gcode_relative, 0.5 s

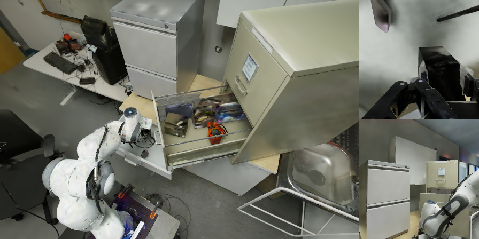R 520 189 48, 21 11 -97, 36 91 18, 39. Camera 102 -346 1116, 49 28 -82, 50 -87 0

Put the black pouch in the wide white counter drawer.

G91 G1 X-0.8 Y-1.0 Z-56.3 A1.6 B1.1 C1.4 S2.5
